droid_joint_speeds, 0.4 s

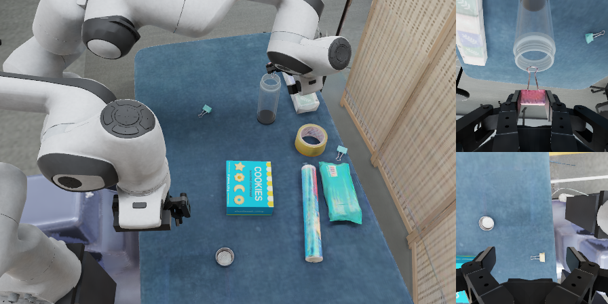R joints 1 -40 0 -155 0 112 46, 318 -239 302, -5 0 -100, -100 -1 5, 85. L joints -31 40 27 -77 23 89 13, 638 277 260, -27 68 -68, -93 -36 0, 29. Camera 454 -563 999, 3 58 -82, 100 -4 0

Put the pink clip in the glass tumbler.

[0.00, 0.00, 0.00, 0.00, 0.00, 0.00, 0.00, 0.00, 0.02, 0.04, -0.03, -0.09, 0.00, 0.11, -0.07, 1.00]
